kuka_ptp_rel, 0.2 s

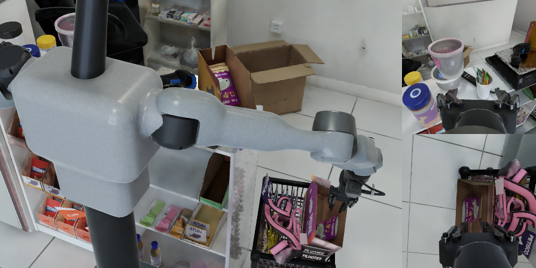R joints 4 25 -84 53 -100 30 28, 454 -557 -177, 18 13 -97, -22 97 9, 29. L joints 134 -48 -113 -123 -52 34 49, 302 441 241, 76 -33 -57, -41 -91 -2, 89. Camera -754 -606 1094, 70 31 -64, 41 -91 0

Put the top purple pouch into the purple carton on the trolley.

R: PTP_REL {A1 4.96, A2 -2.97, A3 -2.78, A4 4.22, A5 -0.34, A6 1.86, A7 -0.50}
R: GRIP(30.3)
